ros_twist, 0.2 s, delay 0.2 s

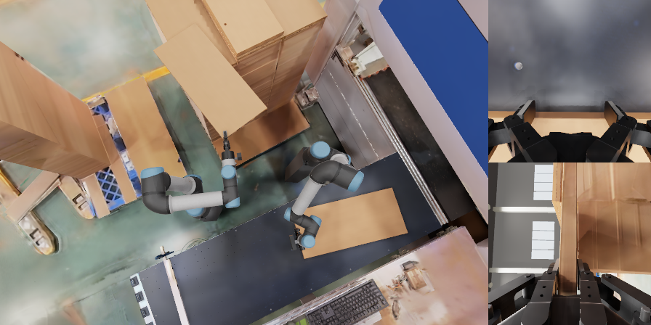R -290 -93 416, -95 30 0, 0 1 -100, 18. L 471 82 19, -1 -4 -100, -98 20 0, 85. Camera 196 -194 1941, -18 8 -98, 42 91 0

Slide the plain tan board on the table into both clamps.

right_twist: {linear: {x: 0.056, y: 0.013, z: 0.003}, angular: {x: 0.00, y: 0.00, z: 0.02}}
right_gripper: {position: 0.000}
left_twist: {linear: {x: 0.025, y: 0.051, z: 0.002}, angular: {x: 0.01, y: 0.00, z: 0.03}}
left_gripper: {position: 0.085}
